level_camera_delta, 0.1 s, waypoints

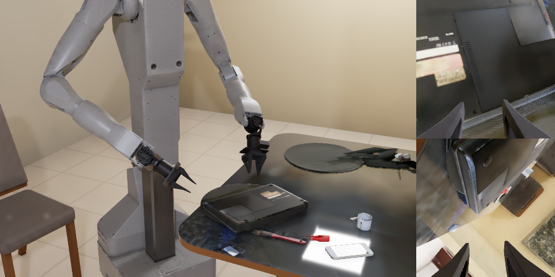R -66 790 1633, 83 45 -33, 56 -72 42, 35. L 186 793 1777, -3 75 -66, -94 -25 -24, 39. Base. Camera 907, 0 34 94, 100 0 0

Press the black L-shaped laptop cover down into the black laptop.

R500500500500500501501 L496501501500501499501 B500500500
